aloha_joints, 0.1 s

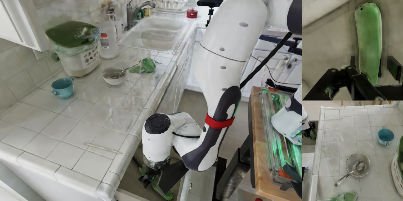R joints 29 51 5 -113 -13 164 71, 463 332 -151, 1 0 -100, 45 90 0, 56. Camera 370 615 537, 27 -70 -66, -93 -36 0
[0.514, 0.891, 0.085, -1.971, -0.224, 2.870, 1.237, 0.63]

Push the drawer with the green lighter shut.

[0.488, 0.670, 0.126, -2.103, -0.205, 2.767, 1.226, 0.64]
